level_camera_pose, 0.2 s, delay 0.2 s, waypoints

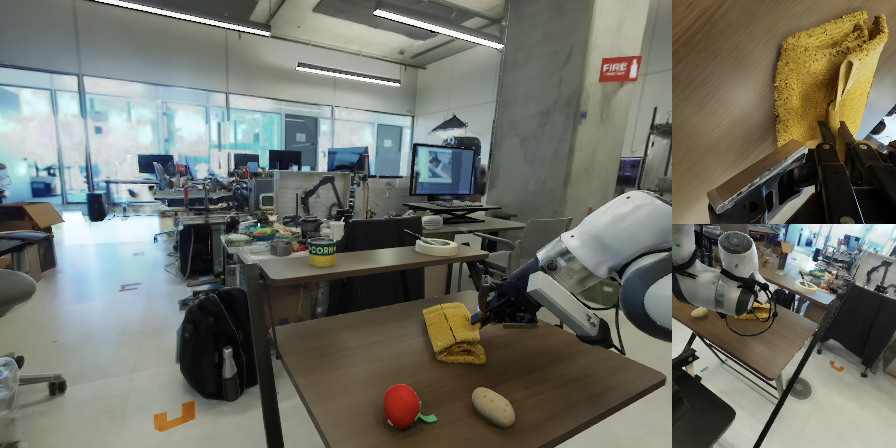R 294 296 606, -51 75 42, -80 -59 9, 9. Camera 359, 1 18 98, 100 -3 0
R573574401449575542420441509009

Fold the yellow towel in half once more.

R572572400444571542423436506000
